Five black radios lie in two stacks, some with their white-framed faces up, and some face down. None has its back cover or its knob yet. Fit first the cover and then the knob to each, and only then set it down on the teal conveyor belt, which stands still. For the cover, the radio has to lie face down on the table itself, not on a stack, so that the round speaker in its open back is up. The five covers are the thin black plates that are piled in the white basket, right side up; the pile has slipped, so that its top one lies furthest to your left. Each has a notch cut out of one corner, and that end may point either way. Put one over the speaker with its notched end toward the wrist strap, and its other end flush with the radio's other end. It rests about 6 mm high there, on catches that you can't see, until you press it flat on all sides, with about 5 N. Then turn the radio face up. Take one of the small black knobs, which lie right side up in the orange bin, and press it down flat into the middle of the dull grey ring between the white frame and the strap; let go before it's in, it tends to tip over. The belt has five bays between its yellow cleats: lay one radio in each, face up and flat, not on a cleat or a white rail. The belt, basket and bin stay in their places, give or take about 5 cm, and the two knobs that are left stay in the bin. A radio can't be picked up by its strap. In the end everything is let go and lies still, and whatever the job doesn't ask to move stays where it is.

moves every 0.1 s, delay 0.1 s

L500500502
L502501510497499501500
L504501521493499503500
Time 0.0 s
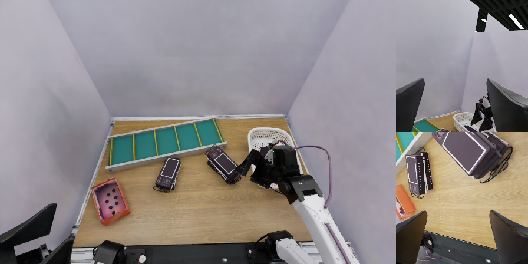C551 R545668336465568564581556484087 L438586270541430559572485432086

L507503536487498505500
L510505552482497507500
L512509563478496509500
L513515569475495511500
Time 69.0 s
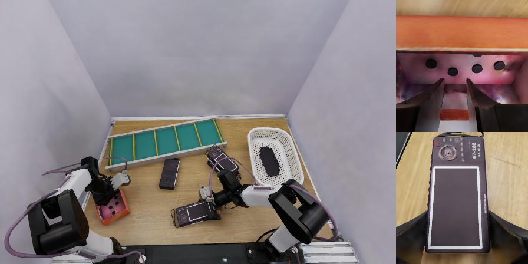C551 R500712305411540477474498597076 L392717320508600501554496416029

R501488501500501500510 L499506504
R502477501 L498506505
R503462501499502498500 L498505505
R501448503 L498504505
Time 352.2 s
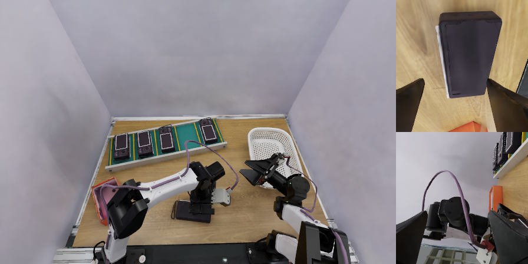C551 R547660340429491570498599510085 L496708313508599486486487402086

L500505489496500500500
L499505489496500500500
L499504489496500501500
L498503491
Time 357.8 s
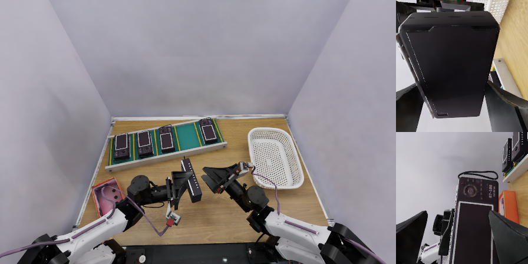C551 R508657333438489577498599512085 L494666326596511525488599502076

R498509503499503496500 L503487501510504496490
R497507501500501496500 L503488502509503496490
R495507499500499497500 L502489502508502496490
R494507498500498497500 L502488501507501496490
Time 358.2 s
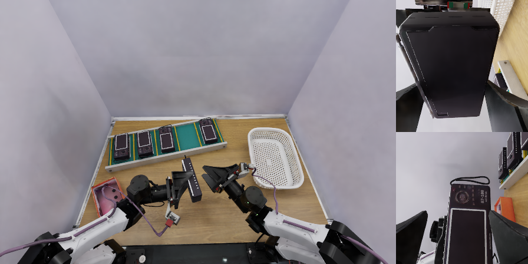C551 R509658334442490581500599512085 L495665326597509523489599506076

R494507497500498497500 L501488500506501497490
R496503497 L500491500504500497490
R498500497 L500496501
hold
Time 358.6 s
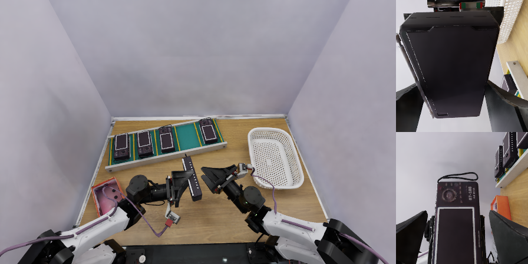C551 R508660334441492580502599511085 L495662326597505522493599512076

L500502502
L500504501
L499504501
L499503501
L499503501
L499503501
L500503501
L500503500
L500503500
R497499494 L500503500
R495498489 L500503500
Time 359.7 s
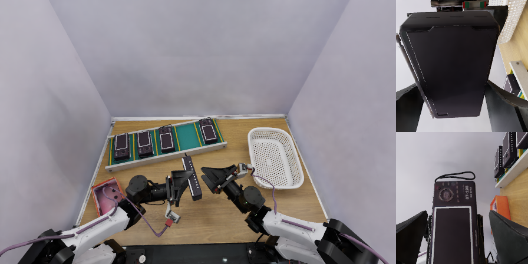C551 R507660334441492580503599512085 L495661326598503522494599513076

R494498485 L500502500
R497498487501503500500 L500502500
R501501494500505499500
R504506500499505498500
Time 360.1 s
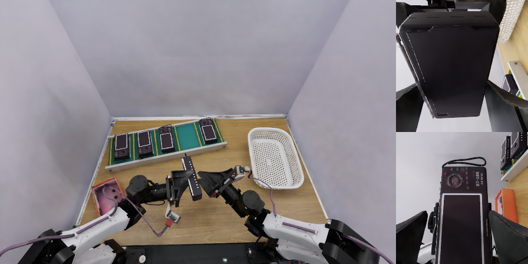C551 R504657328438490578500599514085 L495662326597504522493599512076

R506507504499505498500
R505507503499503498500
R505507502499503498500
R504507502499503498500
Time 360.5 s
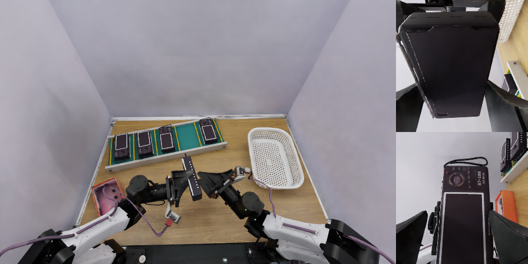C551 R504657328439489579501599514085 L495662326597504522493599512076

R504507502499502498500
R503507501
R502507500
R501505500
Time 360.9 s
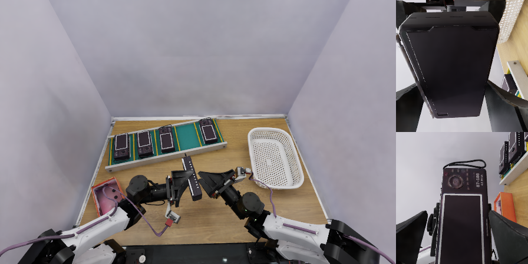C551 R505658329441490580502599514085 L495662326597505522493599512076

R501504500
R500502500
hold
hold
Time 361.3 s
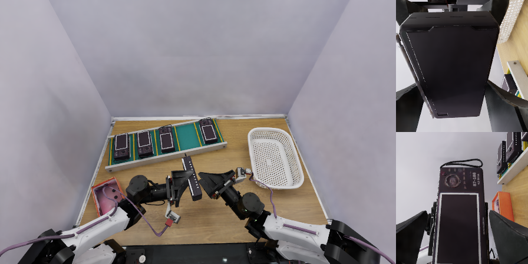C551 R505659329441491580503599513085 L495662326597505522493599512076

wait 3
R500501501499500500500
R500503502498500500500
R500503502
R500502501
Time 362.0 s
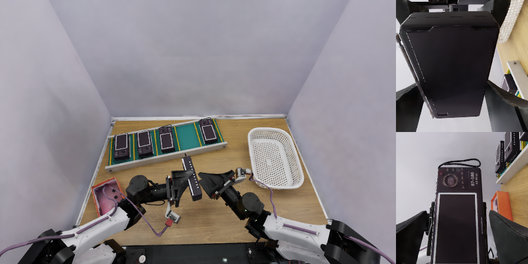C551 R505659329441492580503599512085 L495662326597505522493599512076

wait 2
R495501495498497501500
R491501489498495501500
R487501483498493501500
R484499480499492502500
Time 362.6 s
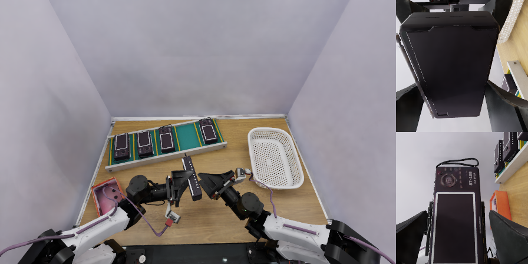C551 R504660328440493579504599512086 L495662326597505522493599512076

R485498480499492502500
R487498482499493502500
R491498488499495502500
R495498493499497502500
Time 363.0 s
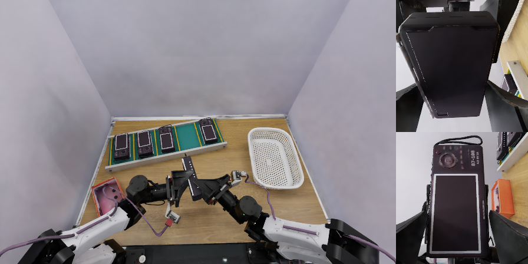C551 R500660322434493575503599512086 L495662326597505522493599512076

R497498497
R498498498
R498498498
R498498498
R498498498
R498499498
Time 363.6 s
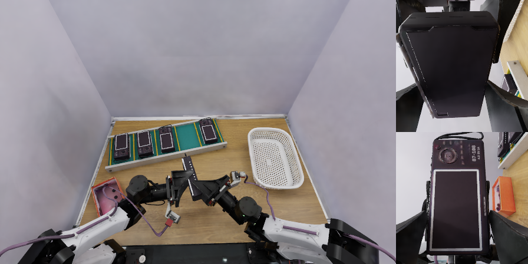C551 R499660322433493574503599512086 L495662326597505522493599512076

R498499499
hold
hold
hold
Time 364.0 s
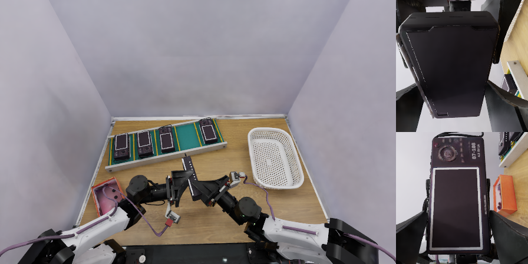C551 R499660321432493573502599511086 L495662326597505522493599512076

R500498500
hold
hold
hold
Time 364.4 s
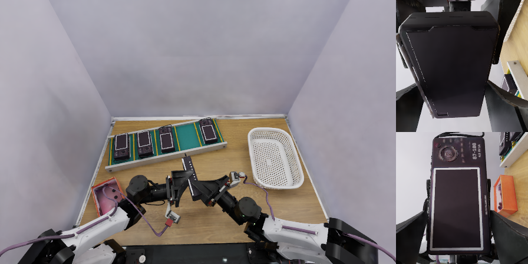C551 R499660321432493573502599511086 L495662326597505522493599512076

R500499500500500500475
R500499500500500500475
R500499500500500500482
R500498500500500500486
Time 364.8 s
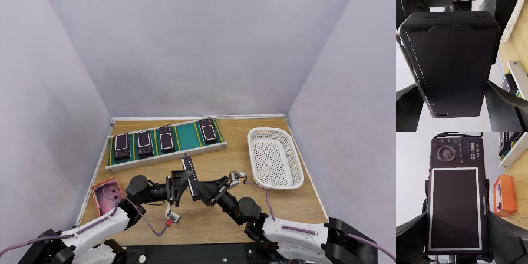C551 R499660321432493573502599511076 L495662326597504522493599512076

R500498500500500500486
R500498500500500500486
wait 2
L500500500500500501514
L500500500500500501511
L500500500500500501510
